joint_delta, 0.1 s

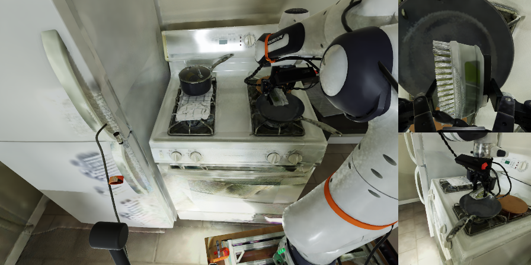R joints 7 -1 -15 -124 -1 127 -10, 543 -67 126, 6 1 -100, -4 100 1, 64. Camera -149 286 700, 69 -1 -72, -11 -99 -9

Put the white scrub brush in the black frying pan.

R487518487453509577469460
